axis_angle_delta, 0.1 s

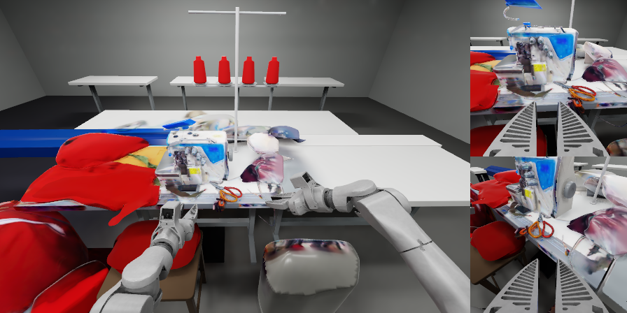R 589 -136 87, 55 56 -61, 71 -70 0, 31. L 539 185 107, 93 -5 -38, -5 -100 0, 39. Base. Camera 48 24 651, 84 -2 -54, -1 -100 1

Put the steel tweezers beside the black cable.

right position: 0.0 0.0 0.0; gripper: 3.1
left position: 0.0 0.0 0.0; gripper: 3.8
base: 1.0 0.1 0.1
